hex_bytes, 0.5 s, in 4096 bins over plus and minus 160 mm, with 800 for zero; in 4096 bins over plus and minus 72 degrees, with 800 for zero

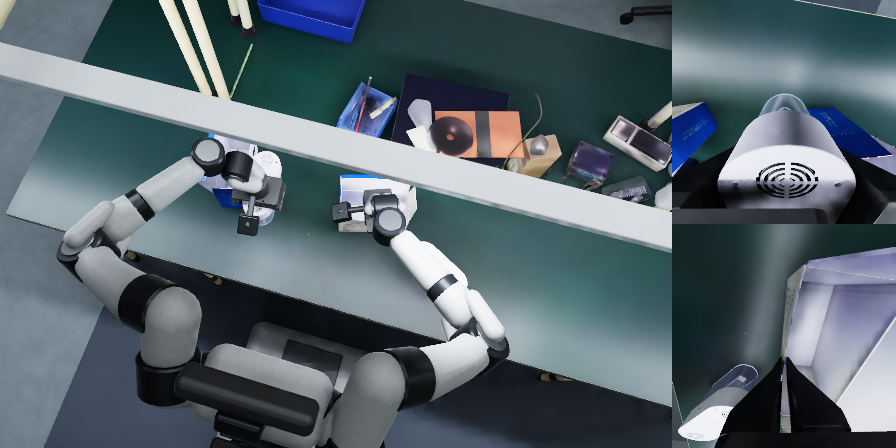R 107 1230 391, 0 100 1, -7 -1 100, 5. L -169 1181 424, -2 100 0, -99 -2 17, 67. Camera 1319, 1 95 30, 100 -1 0

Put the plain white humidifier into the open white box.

7A67F080F80C7FF694F4C46191D7F080A7FF796B3A
